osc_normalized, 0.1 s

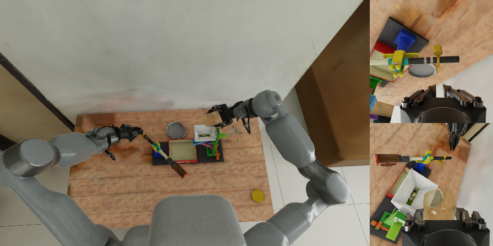R 540 -156 306, 20 57 -80, 80 38 47, 60. L 556 182 181, 47 -52 -72, 74 67 0, 16. Camera 48 -18 1272, 44 -2 -90, -4 -100 0

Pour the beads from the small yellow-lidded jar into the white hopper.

[-0.004, 0.010, 0.010, 0.065, 0.099, 0.007, 0.57, 0.000, 0.000, 0.000, 0.000, 0.000, 0.000, 0.65]
